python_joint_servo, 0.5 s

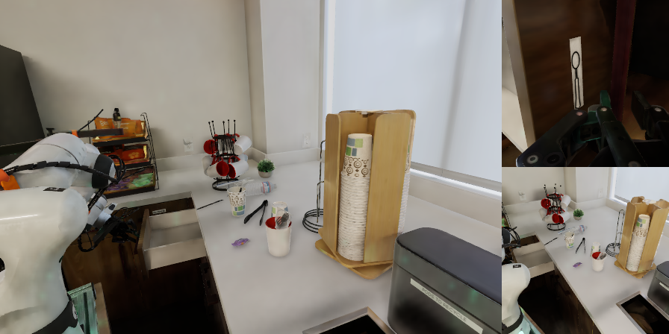R joints 67 73 18 -68 -74 117 47, 271 669 -113, 66 -11 -74, -71 22 -67, 28. Camera 135 -560 521, 55 79 -27, 81 -58 -6
arm.servo_j([1.164, 1.278, 0.319, -1.190, -1.299, 2.040, 0.828])
arm.gripper.move(0.028)

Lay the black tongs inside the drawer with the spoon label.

arm.servo_j([0.772, 1.010, 0.566, -1.575, -1.063, 2.362, 0.612])
